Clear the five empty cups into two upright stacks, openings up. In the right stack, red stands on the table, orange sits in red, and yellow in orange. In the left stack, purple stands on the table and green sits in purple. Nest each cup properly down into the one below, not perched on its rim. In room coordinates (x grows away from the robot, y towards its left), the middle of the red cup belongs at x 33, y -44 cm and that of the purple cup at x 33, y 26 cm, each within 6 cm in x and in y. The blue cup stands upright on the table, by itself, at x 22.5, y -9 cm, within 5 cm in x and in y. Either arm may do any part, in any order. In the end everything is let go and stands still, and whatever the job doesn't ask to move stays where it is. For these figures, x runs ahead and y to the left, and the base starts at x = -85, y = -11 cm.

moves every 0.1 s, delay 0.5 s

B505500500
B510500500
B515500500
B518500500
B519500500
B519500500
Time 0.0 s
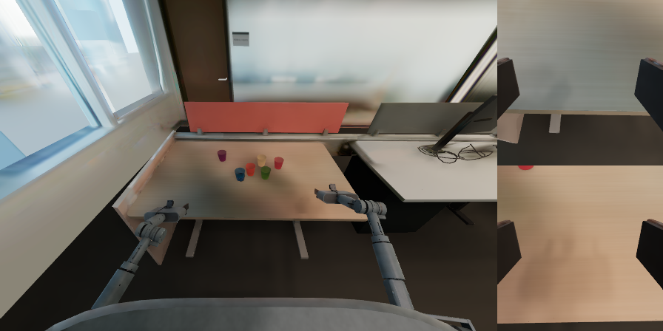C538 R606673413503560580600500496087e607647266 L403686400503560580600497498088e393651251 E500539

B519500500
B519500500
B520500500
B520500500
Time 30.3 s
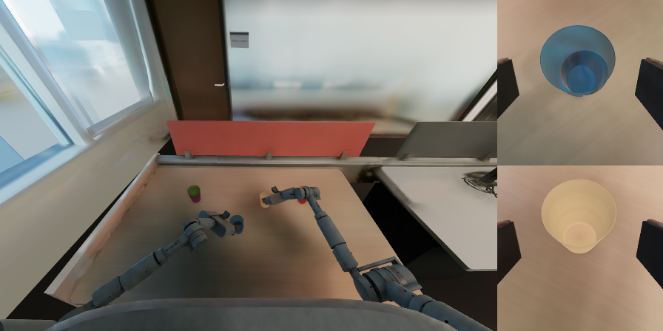C538 R530693421472577558590500544088e583636294 L480693379539577551579500439089e389646275 E500539

R497502505500500500495 L503502505500500500495
R499499501500500500495 L501500502500500500495
R500499501500500500493 L501499501500500500493
R500499500500500500493 L500499500500500500493
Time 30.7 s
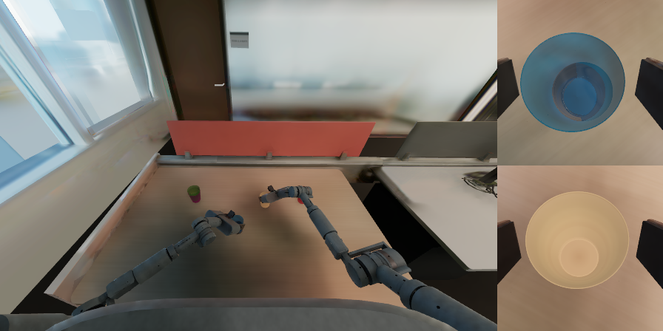C538 R526698428472577558590500544088e579630301 L484699384539577551579501439089e394645279 E500539

R501497500500500500493 L500496500500500500493
R501495501500500500493 L500494501500500500493
R507486501500500500493 L504485506501500500493
R513477502500500500495 L506477511501499500495
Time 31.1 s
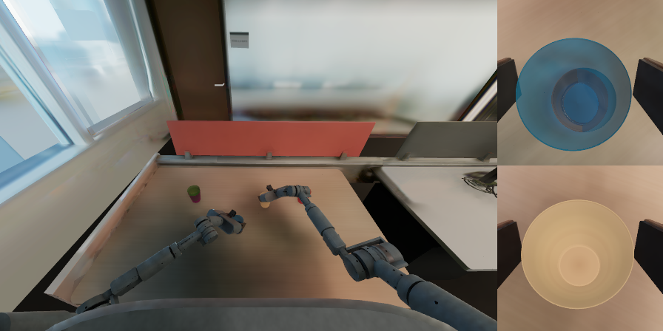C538 R525699430472577558590500544079e578628303 L485699386539576551579501439082e395644280 E500539

R529469505501503500495 L513477524500497500495
R542463507501507500506 L519480536500495500506
R552464508500512500500 L523486541501494499500
R557466508500515500500 L524494542501493499500
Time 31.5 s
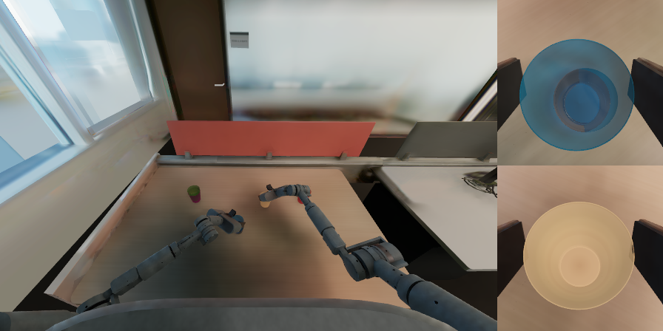C538 R525696429472577557590500545076e580628303 L484697386538577551580501439077e397643282 E500539

R559470509501517500500 L521502536500495500500
R560472509501518500500 L519506531
R561476508500514500500 L511507520e509482522
R562479509500512500500 L505507510e500488515
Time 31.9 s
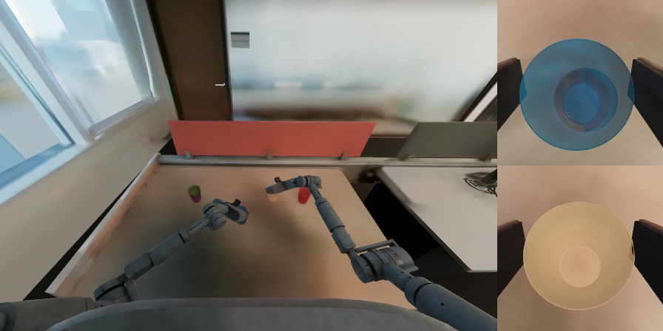C538 R542681432478577560594500534076e586630302 L492689400535576554583501445077e407638291 E500539

R554488508501508499500 L501504505
R543495506
R527503503
R514508502 Le493495507
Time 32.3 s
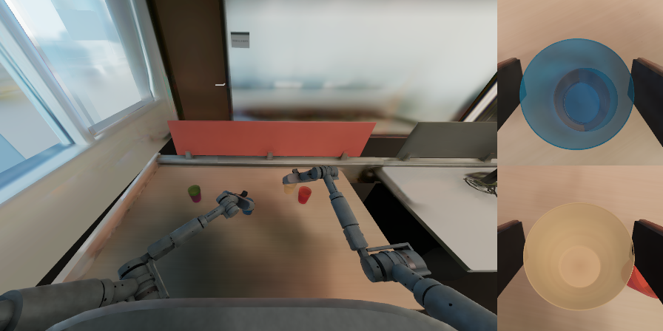C538 R567670435493577563599501511076e594630302 L499692412533576555586500449077e417632300 E500539

R504506501 Le493495507
hold
hold
hold
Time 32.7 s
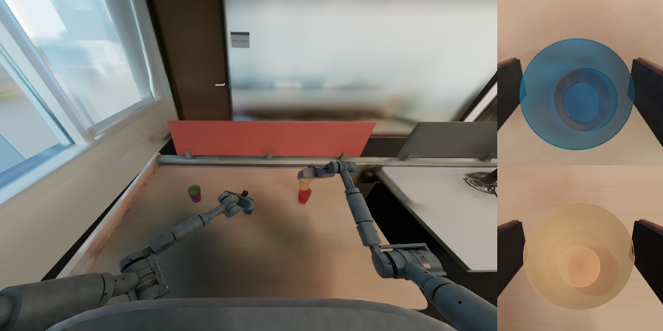C538 R587666438498576565600499503076e601629303 L499693414532577555586501449077e416629303 E500539

hold
hold
hold
hold
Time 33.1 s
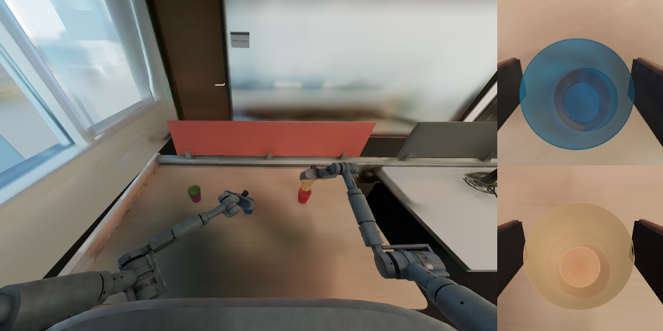C538 R587668438498576565600500504076e602629303 L499693413532577556586501449077e415629304 E500539

hold
R501505499 L500505499
R501510499 L499509499
R501520499 L499510499
